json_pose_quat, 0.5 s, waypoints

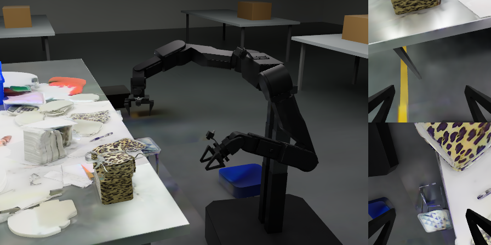R 667 -195 134, 1 0 -100, 99 -11 1, 99. L 427 266 52, 82 7 -56, 0 -99 -12, 99. Base. Camera 779 1781 803, -16 -93 -34, -99 17 0
{"right": {"position": [0.667, -0.195, 0.134], "rotation": [0.003, 0.744, 0.668, 0.001], "gripper": 0.099}, "left": {"position": [0.427, 0.266, 0.052], "rotation": [0.055, -0.884, 0.028, -0.463], "gripper": 0.099}, "base": [0.000, 0.000, 0.000]}

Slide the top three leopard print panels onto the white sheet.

{"right": {"rotation": [0.000, 0.744, 0.669, -0.002]}, "left": {"position": [0.427, 0.266, 0.051], "rotation": [0.054, -0.886, 0.028, -0.460]}, "base": [0.023, 0.008, -0.009]}
